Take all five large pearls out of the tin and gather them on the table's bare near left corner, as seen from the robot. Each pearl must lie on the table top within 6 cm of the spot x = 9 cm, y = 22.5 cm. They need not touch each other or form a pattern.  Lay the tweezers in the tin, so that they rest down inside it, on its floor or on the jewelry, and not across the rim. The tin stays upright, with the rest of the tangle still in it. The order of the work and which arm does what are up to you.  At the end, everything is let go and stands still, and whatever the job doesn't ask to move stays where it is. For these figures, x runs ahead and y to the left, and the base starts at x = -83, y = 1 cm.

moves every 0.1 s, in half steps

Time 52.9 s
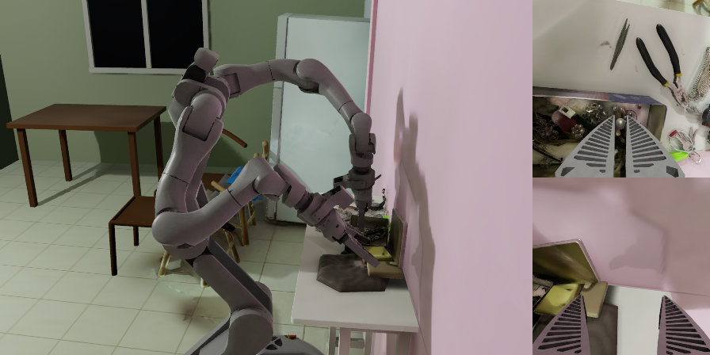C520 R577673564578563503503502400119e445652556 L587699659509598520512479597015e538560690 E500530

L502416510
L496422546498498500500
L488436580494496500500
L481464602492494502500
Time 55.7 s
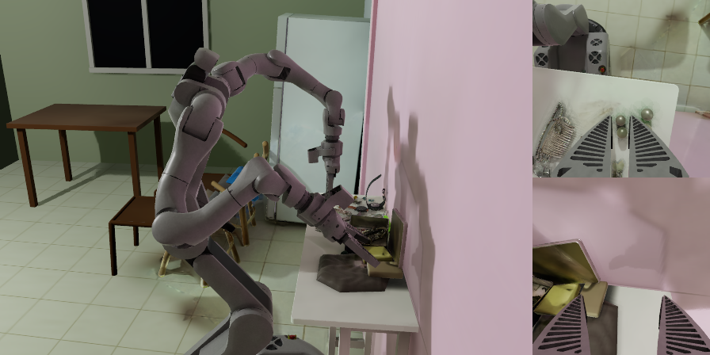C520 R577673564578563503503502400119e445652556 L567703737499600500503500600029e514559752 E500530

L506500502
L504500502
hold
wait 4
L502476498
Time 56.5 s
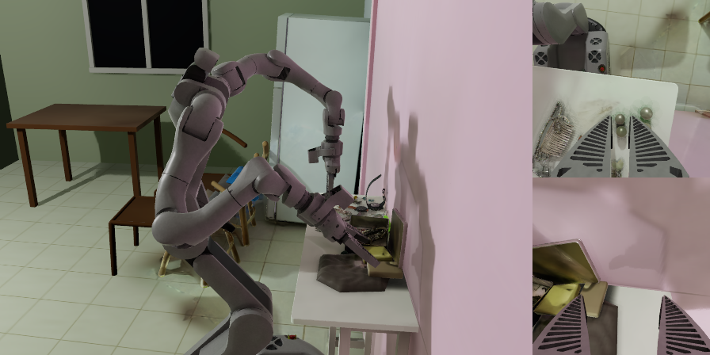C520 R577673564578563503503502400119e445652556 L568704738500600500503500600029e514559752 E500530

L502452498
L500428474
L506414452500502500500
L516432422498518498500
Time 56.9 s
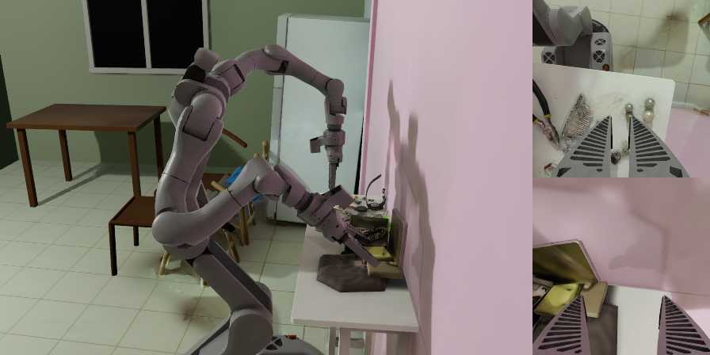C520 R577673564578563503503502400119e445652556 L570690731501600499504501600029e512553751 E500530

L521456400498530496500
L517480386498534496495
L519496384498534496495
L519504386498534496493e542506458
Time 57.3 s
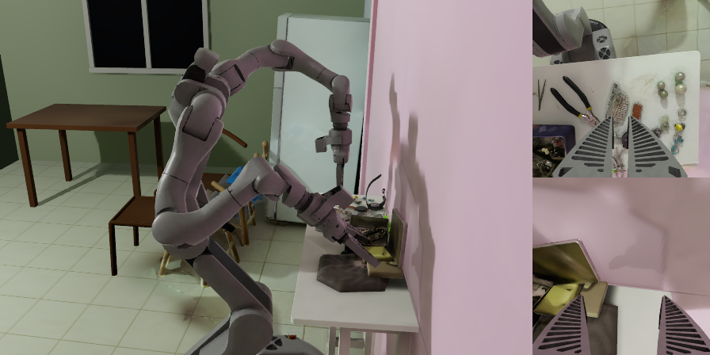C520 R577673564578563503503502400119e445652556 L575684708505600496527502596023e518549744 E500530

L517506386496534496500e542512456
L509512390498532498495
L511510388498534498500
L519508384498534496495
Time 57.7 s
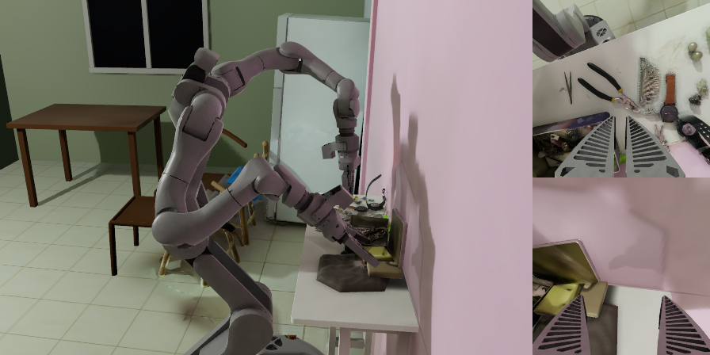C520 R577673564578563503503502400119e445652556 L580684684508599492548503587016e526550733 E500530

L517508386498532496500
L515508386498534496495
L515508386498534496500
L511508388500534498500
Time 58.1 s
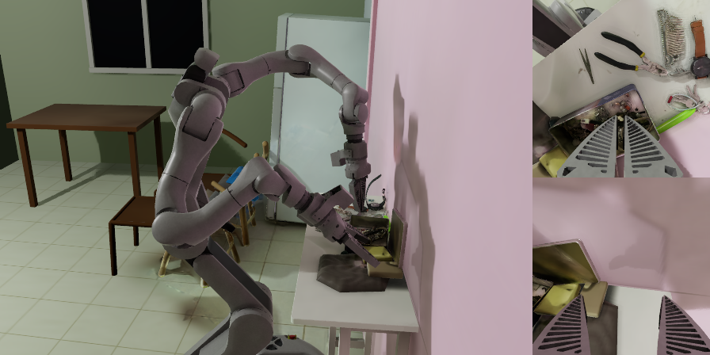C520 R577673564578563503503502400119e445652556 L585684661511599487567502574010e533551719 E500530

L511508388500534498500e528524422
L513510388498534496500e522524420
L509516390498532498500
L513514390498530496495
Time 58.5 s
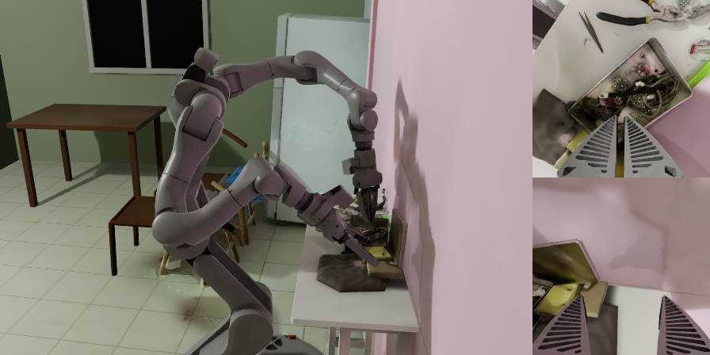C520 R577673564578563503503502400119e445652556 L590685641511598483581501558010e537554705 E500530

L511516392498528496495
L504528420500516500496
L502534444
L498524474
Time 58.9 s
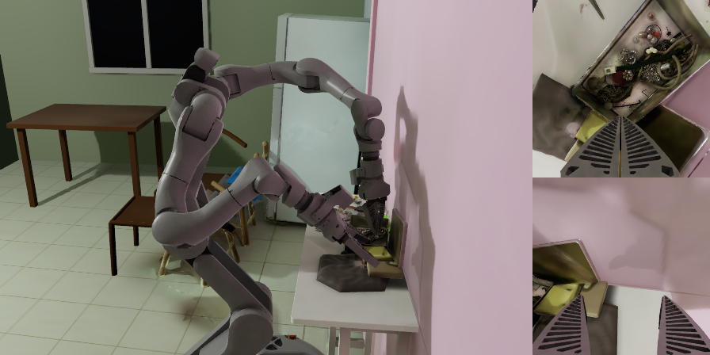C520 R577673564578563503503502400119e445652556 L592689624510598482588500548000e538559689 E500530

L494512492
L496506500500500500506
L498504500
L498504500
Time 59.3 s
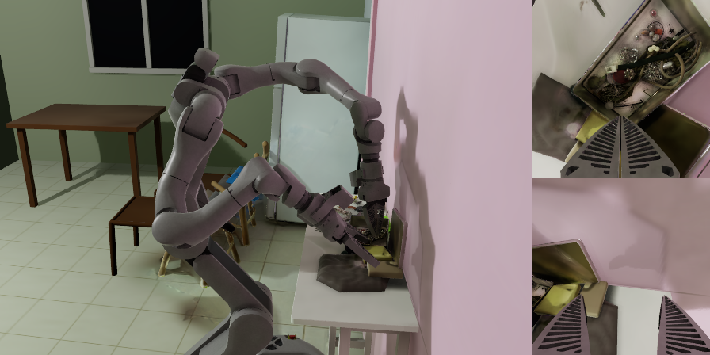C520 R577673564578563503503502400119e445652556 L592690623511598482588500548000e538560688 E500530

L498504500
hold
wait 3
L500516496
L502532494
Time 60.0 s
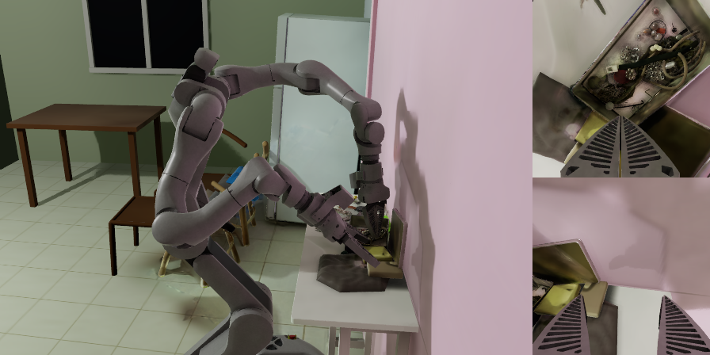C520 R577673564578563503503502400119e445652556 L592692623510598482587500548000e538561688 E500530

L502544494
L502548492
L500542494
L500534494
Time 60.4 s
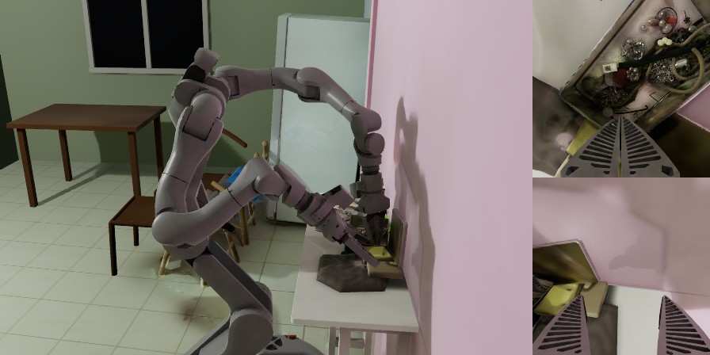C520 R577673564578563503503502400119e445652556 L592700622510598482587500549000e538567685 E500530

L498526500
L496520506
L496510514
L496504520
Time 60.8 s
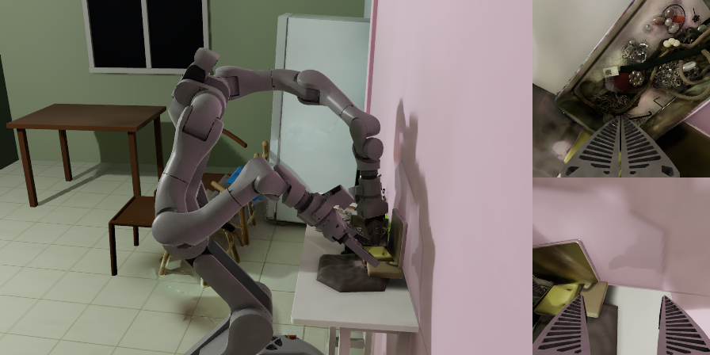C520 R577673564578563503503502400119e445652556 L591704623510598482588500548000e539569686 E500530

L494500520
L494498520
L498496512
L502496506
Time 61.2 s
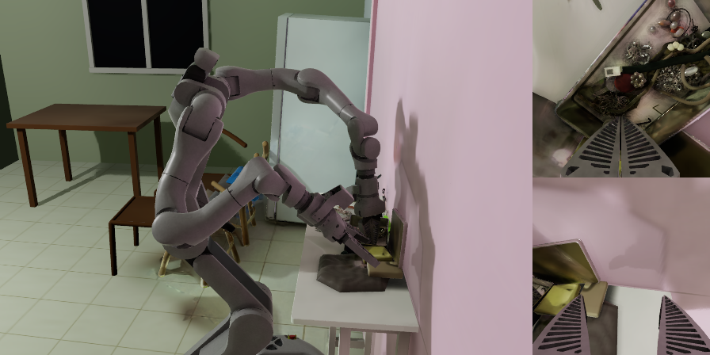C520 R577673564578563503503502400119e445652556 L590704625510598482588500548000e539568689 E500530

L502490502506514498514
L502484500512526496507
L502478498516532494505
L500478498516534494500
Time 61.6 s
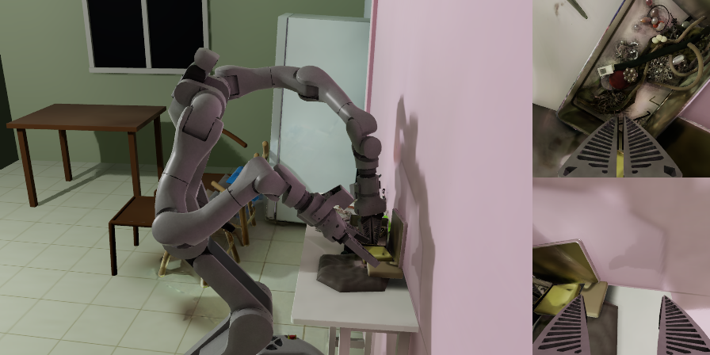C520 R577673564578563503503502400119e445652556 L589702625509599486594496535007e538566683 E500530

L500478498516534496506
L500478494514534496500
L498482490510536498506
L496488490508536500500
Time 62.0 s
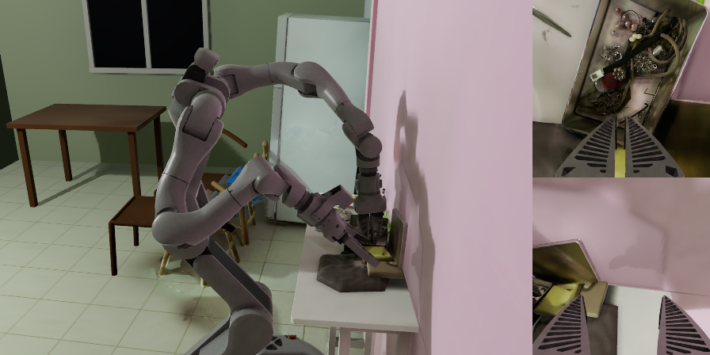C520 R577673564578563503503502400119e445652556 L588700625508600494599492507014e535562675 E500530

L494490488508536500506
L494492488508536502500
L492492490506536502506
L494492490506536502500e494498490
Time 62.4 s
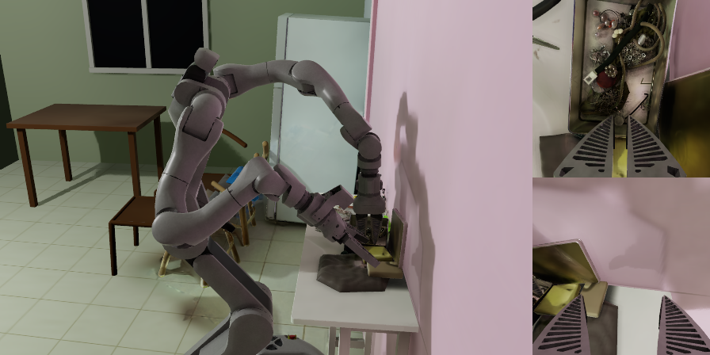C520 R577673564578563503503502400119e445652556 L586699623506600497599494485020e533561670 E500530

L496494496504522500500
L498498496502506500500
hold
hold
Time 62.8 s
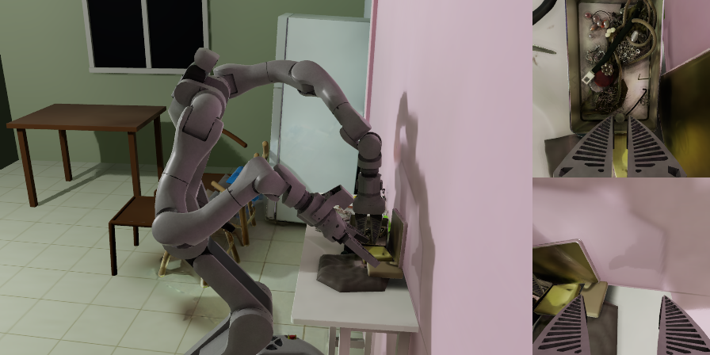C520 R577673564578563503503502400119e445652556 L586698622505600498597495476022e532561670 E500530

L502500504
L502500504
hold
hold
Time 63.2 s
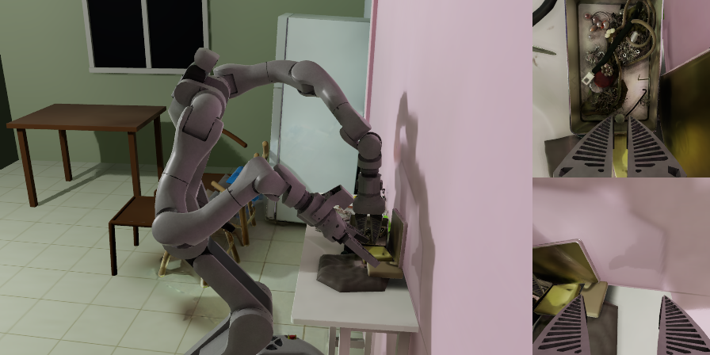C520 R577673564578563503503502400119e445652556 L586698623505600499597495476022e532561669 E500530

hold
L500508502
L502518500
L504522500
L502520496
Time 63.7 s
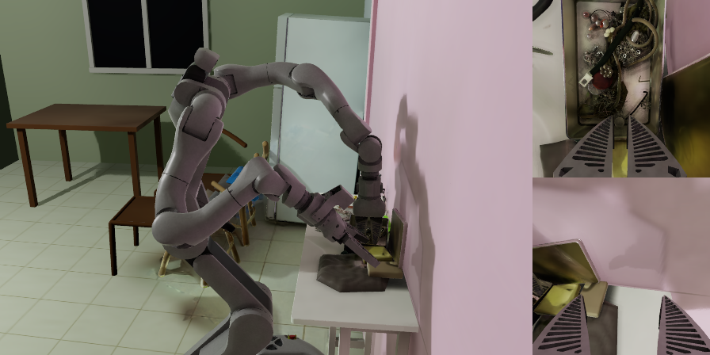C520 R577673564578563503503502400119e445652556 L586701623505600499597495476022e533563669 E500530

L502518494
L502516496
L500510496e506512508
L500504496e506506508
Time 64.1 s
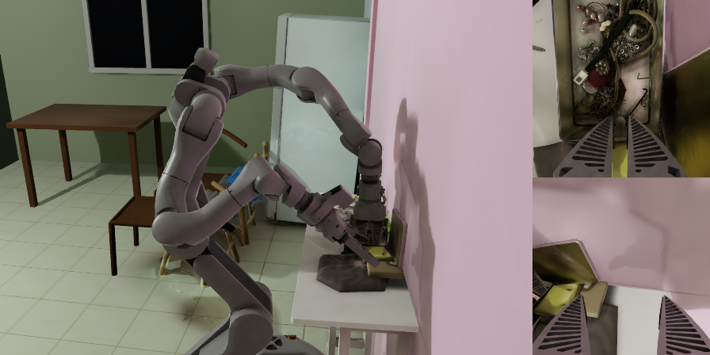C520 R577673564578563503503502400119e445652556 L587704622505600499597494475022e533566669 E500530

L498504504500498500495
L500502504500500500495
L500500502500500500492
L500498502500500500493
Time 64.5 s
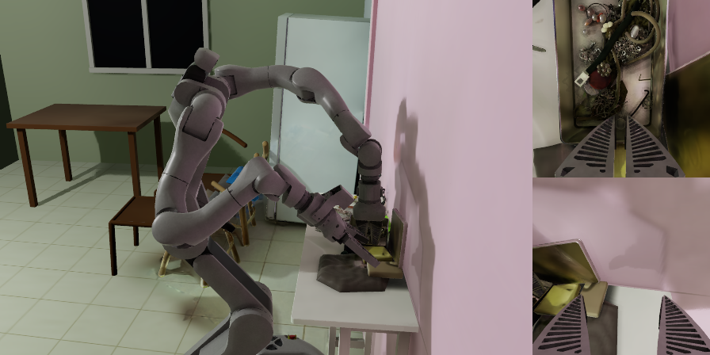C520 R577673564578563503503502400119e445652556 L587704622505600499597495475016e533566669 E500530

L500500500500500500493
L502500500500500500495
L502498500500500500495
L498500498500500500506
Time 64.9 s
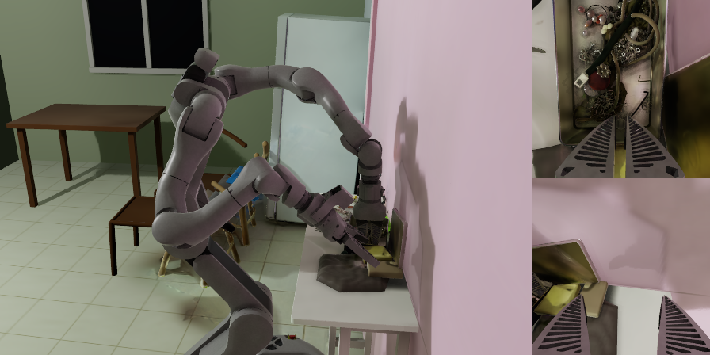C520 R577673564578563503503502400119e445652556 L587704623505600499597495476015e533566669 E500530

hold
hold
hold
L498478502
L496458504
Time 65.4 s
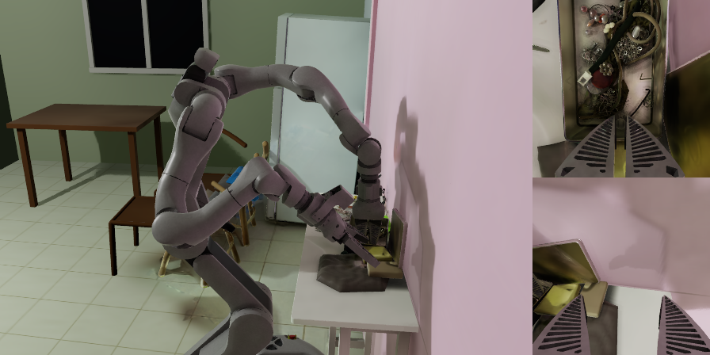C520 R577673564578563503503502400119e445652556 L586702622505600499597495475015e533564670 E500530

L500432516
L498416524
L494426548500486500500
L490444568500476500500
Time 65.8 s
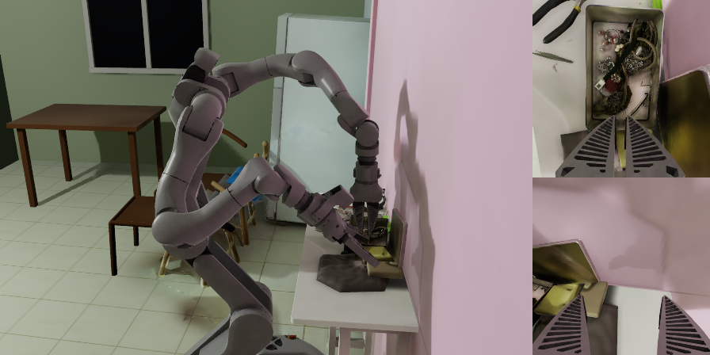C520 R577673564578563503503502400119e445652556 L583688628505600499598495480015e533553678 E500530

L492470584500466500500
L490486588500460500500
L488494590500458500500
L486496590500460500500
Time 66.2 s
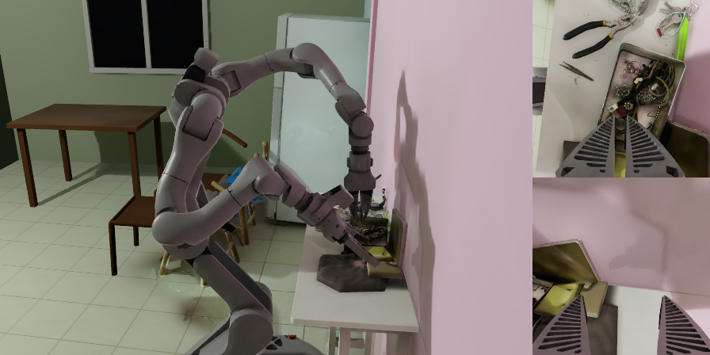C520 R577673564578563503503502400119e445652556 L580686644505600499600495507015e534548692 E500530

L486498590500460502500
L484498590500460502500
L484500588500460502500
L482502588500460502500e490488562
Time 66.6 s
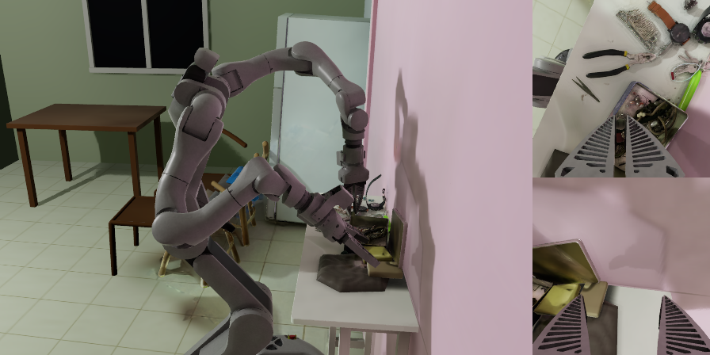C520 R577673564578563503503502400119e445652556 L576686661503600500594497535015e534547707 E500530

L482502588500460502500e484484556
L492494580498460498500
L492494578498460498500
L490496580498460500500
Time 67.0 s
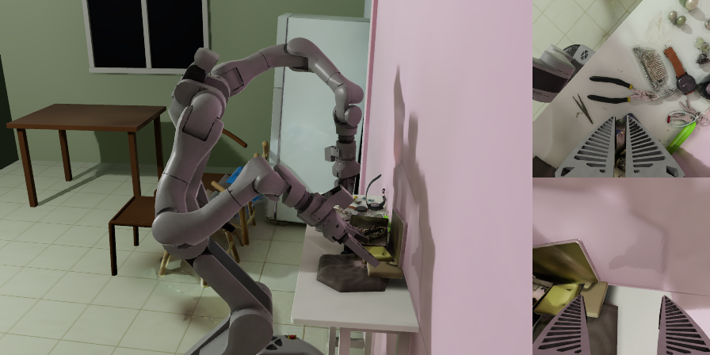C520 R577673564578563503503502400119e445652556 L573686678502600501580497560015e530545719 E500530

L490496580498460500500
L488496580498460500500e470488554
L488496578498460500500e468488554
L494492576498460498500
